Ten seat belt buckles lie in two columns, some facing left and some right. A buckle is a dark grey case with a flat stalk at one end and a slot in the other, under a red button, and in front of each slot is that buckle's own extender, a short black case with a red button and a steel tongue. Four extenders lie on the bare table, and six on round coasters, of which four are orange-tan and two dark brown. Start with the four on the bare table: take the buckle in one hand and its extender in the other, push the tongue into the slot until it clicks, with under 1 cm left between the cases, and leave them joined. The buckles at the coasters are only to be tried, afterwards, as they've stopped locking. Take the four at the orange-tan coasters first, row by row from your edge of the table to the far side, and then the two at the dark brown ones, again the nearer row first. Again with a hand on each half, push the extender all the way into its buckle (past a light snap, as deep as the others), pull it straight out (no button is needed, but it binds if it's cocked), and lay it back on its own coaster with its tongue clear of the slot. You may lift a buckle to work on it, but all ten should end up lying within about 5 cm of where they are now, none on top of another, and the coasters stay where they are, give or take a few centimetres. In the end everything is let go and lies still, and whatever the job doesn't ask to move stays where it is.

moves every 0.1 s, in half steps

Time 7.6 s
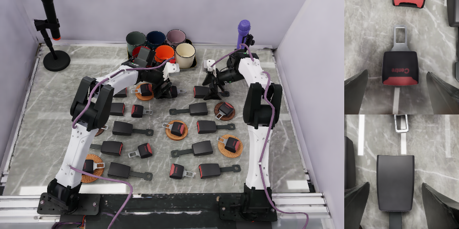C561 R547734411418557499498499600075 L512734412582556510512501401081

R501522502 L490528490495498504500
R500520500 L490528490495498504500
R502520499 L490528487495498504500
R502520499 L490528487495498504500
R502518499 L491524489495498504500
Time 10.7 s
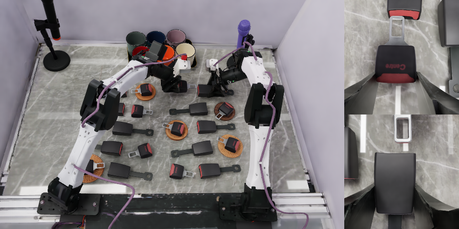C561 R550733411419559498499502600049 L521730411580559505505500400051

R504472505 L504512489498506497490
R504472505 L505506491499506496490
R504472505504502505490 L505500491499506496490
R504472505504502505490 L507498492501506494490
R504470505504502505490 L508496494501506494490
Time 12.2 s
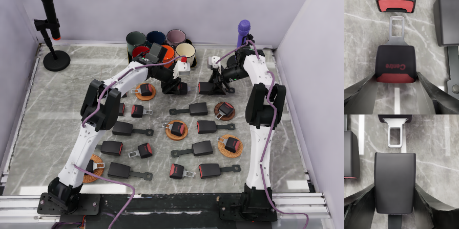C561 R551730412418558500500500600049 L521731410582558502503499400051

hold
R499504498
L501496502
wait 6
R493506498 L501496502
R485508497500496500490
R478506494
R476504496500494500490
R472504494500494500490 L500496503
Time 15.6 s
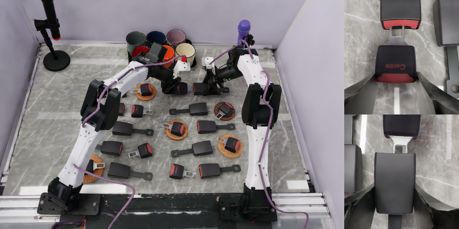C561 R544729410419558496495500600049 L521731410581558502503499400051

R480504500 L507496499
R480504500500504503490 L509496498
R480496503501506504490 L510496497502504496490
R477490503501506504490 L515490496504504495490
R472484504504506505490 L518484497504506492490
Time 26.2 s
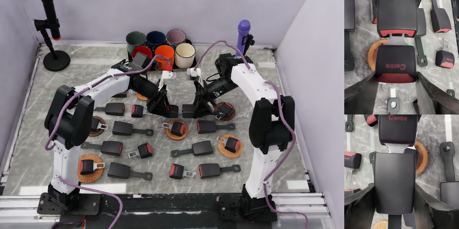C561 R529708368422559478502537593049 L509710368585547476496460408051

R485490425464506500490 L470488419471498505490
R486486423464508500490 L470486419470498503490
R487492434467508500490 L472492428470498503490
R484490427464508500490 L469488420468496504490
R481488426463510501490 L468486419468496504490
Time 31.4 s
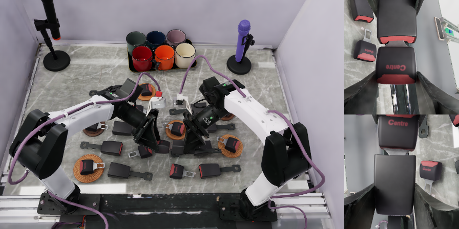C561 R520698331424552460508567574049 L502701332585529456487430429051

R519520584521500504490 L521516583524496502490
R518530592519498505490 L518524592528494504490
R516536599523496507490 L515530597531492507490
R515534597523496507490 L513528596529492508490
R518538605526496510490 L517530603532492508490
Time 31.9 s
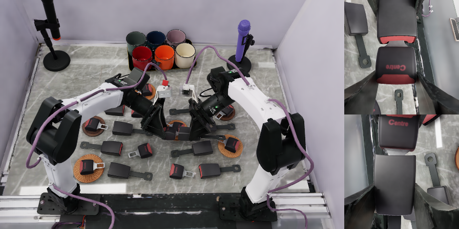C561 R525700344425557467508558581049 L507703345585533459486439422051

R520540604526496510490 L517532603532492508490
R516538596523496510490 L515530595529492508490
R517540598525496509490 L515532597532492508490
R517540601525494509490 L516534599532492508490
R516538596522496508490 L513530596529492508490
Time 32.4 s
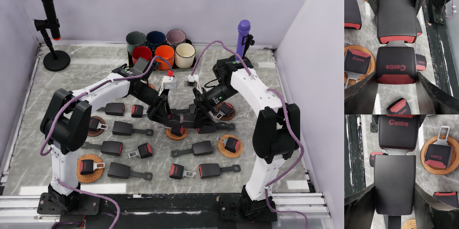C561 R529704359424560474506546589049 L511706360586539466489451414051

R519542599523496510490 L516534599530492510490
R519546597523496510490 L516538596530494510490
R517542591522496508490 L514534590527494509490
R518544595522494508490 L515536595529494508490
R518546595525494509490 L513538596529492508490
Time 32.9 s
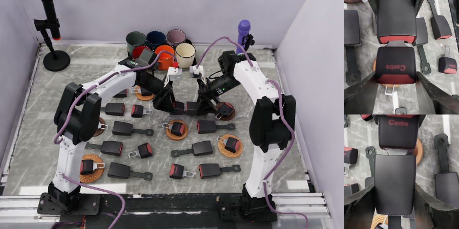C561 R533708374424562482504533594049 L515710375586544474491464407051

R517544588520494510490 L513536586527494509490
R520548588522494508490 L516540586527494509490
R521550593522494508490 L518540592527494509490
R519548587521494507490 L515538585525494509490
R520550588522494508490 L514542587526494510490
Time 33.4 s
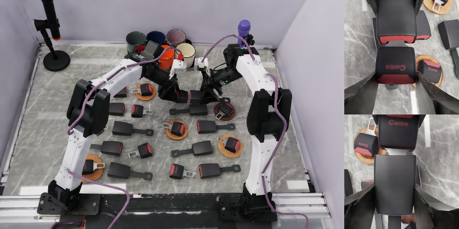C561 R538712389423563490502519598049 L520714390586548482493477403051

R519554587521494507490 L513544586526494510490
R518550579519494508490 L513542579524494512490
R521554583519494508490 L514546583526494510490
R520558581519494508490 L512548581524494512490
R517552571516494508490 L511544570521494511490
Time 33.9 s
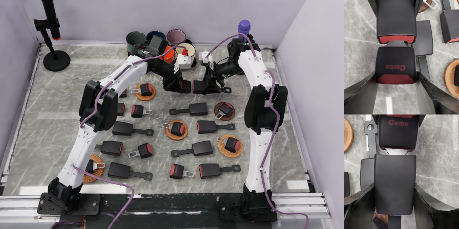C561 R542717405422563498501504600049 L524718405586551491494492400051

R513562556511494507490 L506554556516496511490
R508570539508494507490 L501562540511494511490
R504578528503494508490 L496570528507496512490
R502582516502496509490 L495574516504496512490
R501578512499496508490 L495570514503496513490
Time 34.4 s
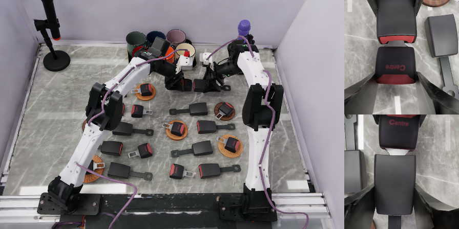C561 R544724410422563500500499600049 L526725410585552494495498400051

R501574507499498508490 L493564511504496512490
R502568506497498510490 L493560508503496510490
R501566502497498510490 L495558506503496510490
R501562502496498508490 L495554504500496510490
R502562499493498508490 L494556502499496508490
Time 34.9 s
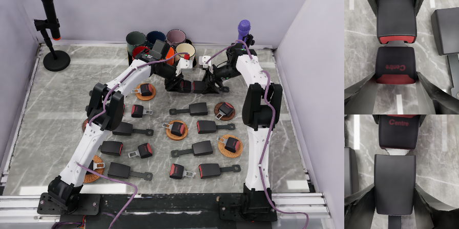C561 R544728412422562502499497600049 L526729412584553496495499400051

R502562499493498508490 L494556499499498508490
R502562496493498508490 L494556499499498508490
R501560494493498508490 L493552498497498510490
R499558493492498509490 L493550498497498510490
R501552494492498509490 L493546498499498508490
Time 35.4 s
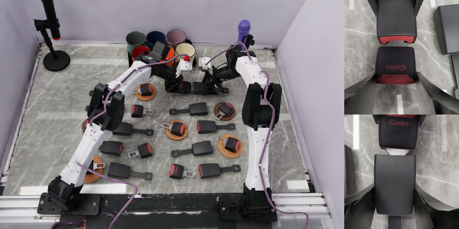C561 R544731412422562502499497600049 L526732412584553496495499400051

R501550494491498507490 L493542498499498508490
R501548492491498507490 L493542498499496508490
R499546493493498508490 L492540496497496510490
R501546494493498508490 L492540496497496510490
R499538493493498508490 L492532496497496510490
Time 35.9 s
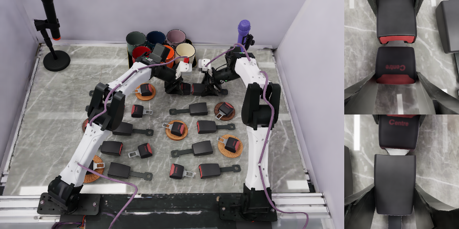C561 R543734412421561501499497600049 L525735412584555496496499400051

R502528493494498505490 L495524496498498507490
R506516495 L499514498
R506506495496500498526 L500504500501500502530
R508502497498500497526 L500500500501500502530
R508502497498502497525 L500500500501500502528
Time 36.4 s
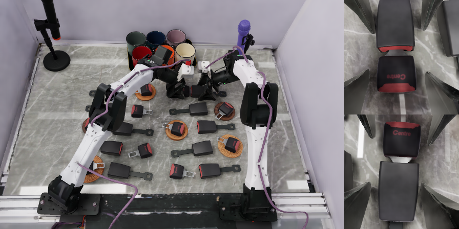C561 R540735410416555497496499600073 L529736411584554496493502400078

R522510503499504488500 L483508501494496505500
R535514509499506486500 L463512511491492507500
R533514510501506484500 L465512510491492507500
R529514508501504484500 L466512508491492507500
R527514509502504486500 L472508509492492506500
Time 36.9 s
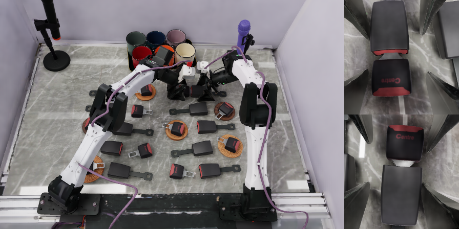C561 R540736410417556497496500600074 L527736410583555494493500400079

R523510507501504489500 L481506507496494505500
R515506506502502493500 L494502502
R505504504
L504500499
R497498502 L506498498
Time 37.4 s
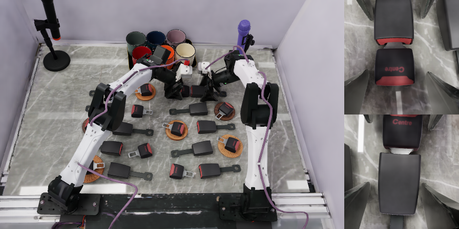C561 R543737411420560498497500600074 L525737411583556496496499400079

R496498501 L506498498
R496498501 L504498499
R496498501
R496498501 L503496500
R496498498 L503496500
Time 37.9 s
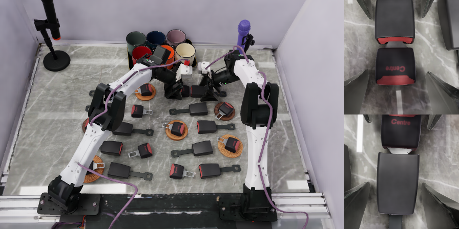C561 R543737411420560498497499600074 L525737411582557496496499400079

R496498498 L503496500
R496498498
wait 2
R499464498 L491462495
R499428496 L479426489
R499394496 L468392482
R499370496 L460360478
R498380478 L463372465
R499398460 L463406458500504500500
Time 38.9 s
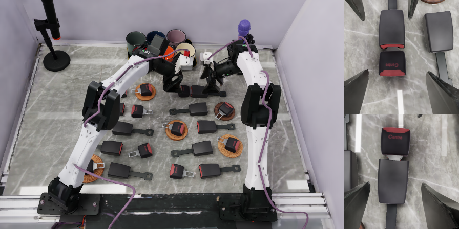C561 R543724413420560499497497600074 L523719408583556497496501400079

R502430428494498502500 L467456434496506501500
R505448408494496502500 L472488418494508502500
R505462418 L480504422494508502500
R504466426507496502506 L493490425503508498494
R506470432512496503506 L502476425511508494494
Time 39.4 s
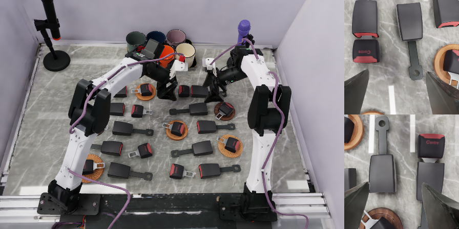C561 R544719396420560493496506600077 L517718395581558493495494400077

R507474424512496503505 L504478411509508495500
R508470425515496503500 L506476410511508494500
R509472427515496503500 L505478415509506495500
R508478425514496505500 L500490419508504497500
R508484423512494503500 L499496417505502496500
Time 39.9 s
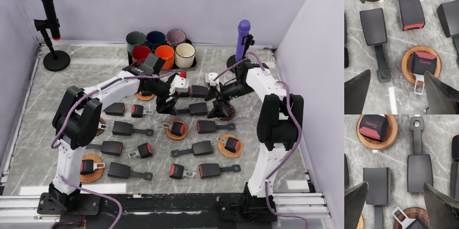C561 R545717378420560492494506600080 L517715377581558490490497401075

R509488420511494504500 L497500414503502498500
R509488420511494504500 L497500414
R509490420511496504500 L497498414504502499500
R508492418511496504500 L497502414506502498500
R508494418510496503500 L497504414504502499500
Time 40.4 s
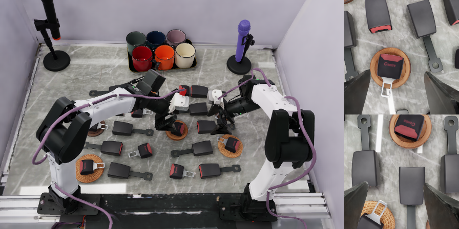C561 R547718361420559491492505600080 L517715359581558488487498401075

R508498418508496504500 L494510414
R506500417508496504500 L495512415502502499500
R508504415506496505500 L495514415
R507506414505494504500 L495516415502502499500
R507506414505494504500 L494518414
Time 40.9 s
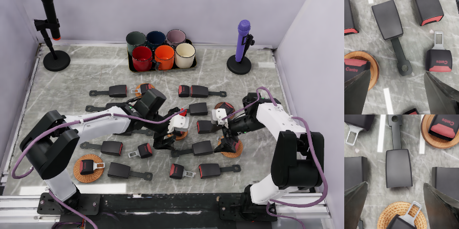C561 R548719344420559491490503600080 L516716342580558485484498401075

R506508412505494504500 L494518416504500499500
R505512415502496503500 L494522424
R504512424 L495524438504498499500
R504512436 L496526452
R504510446497496502500 L495526464502498499500
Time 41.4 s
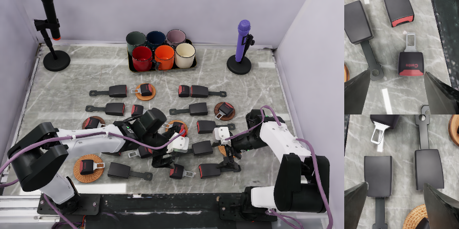C561 R549721331420559491489500599080 L516719327580558484481499402075

R503508455497496502500 L495522471
R500506464497496502500 L494516479
R501506469 L493516485
R501506472 L495518486
R501506472 L493522485
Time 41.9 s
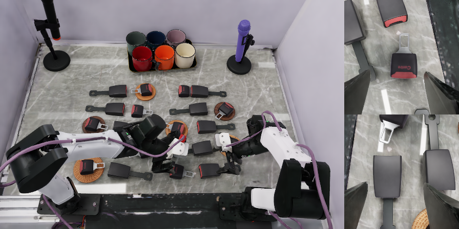C561 R550723327419559491488499599080 L516721324580558484482499402075

R501508472 L492524483
R502506473497496502500 L492524483501500502500
R502506473 L492524486
R501504479 L493520488
R500504480494498502500 L491518492
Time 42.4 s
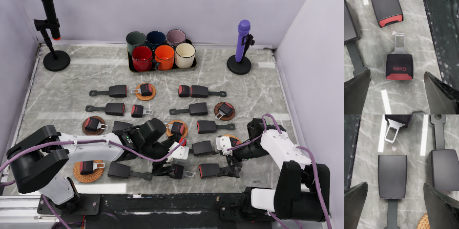C561 R550724325419558490487499599080 L516723322580558484481499402075

R499502483 L491518495
R499500483494498502500 L491518495
R499500483494498502500 L491518495
R499500483494500502500 L491518495
R501502484 L491516495
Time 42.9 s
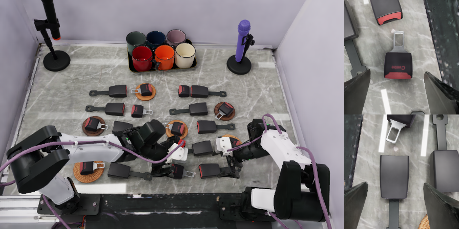C561 R550724324419558489486500599080 L515724322580558485482499402075

R500500487 L495508496
R499498496
hold
hold
hold
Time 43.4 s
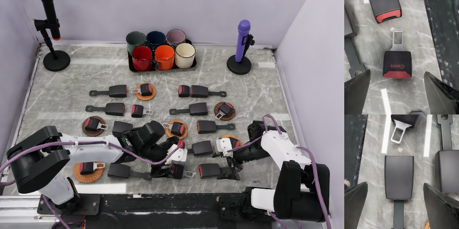C561 R550724322419557488487501599080 L515725321580558485482499402075

hold
R500514503 L500516500
R498528504 L500530500
R499544506 L500546500
R499554508 L501556502
R500554513 L502556503
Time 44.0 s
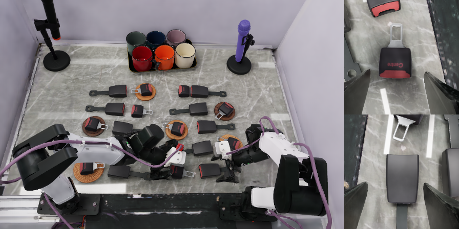C561 R550730321419556487487504599080 L514731321579559485482499402075

R501550514507500499500 L505548504
R502542519509500498500 L508536507
R501534517509500498500 L506530505
R501526517509500498500 L506520505
R501520514506500498500 L504516505
